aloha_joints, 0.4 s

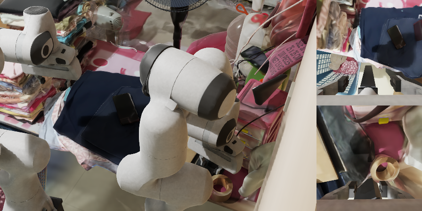R joints 0 -6 -26 -168 -9 146 56, 245 -344 99, -27 8 -96, -46 -89 6, 41. L joints 0 -39 0 -159 -1 119 44, 326 225 313, -1 -1 -100, 2 -100 1, 78. Camera -580 -341 1228, 68 15 -72, 22 -98 0
[-0.003, -0.683, -0.007, -2.769, -0.016, 2.079, 0.768, 1.00, -0.002, -0.107, -0.453, -2.935, -0.166, 2.553, 0.972, 0.52]

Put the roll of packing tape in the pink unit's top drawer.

[-0.003, -0.683, -0.007, -2.769, -0.016, 2.079, 0.768, 1.00, 0.012, 0.052, -0.450, -2.935, -0.046, 2.702, 0.870, 0.55]
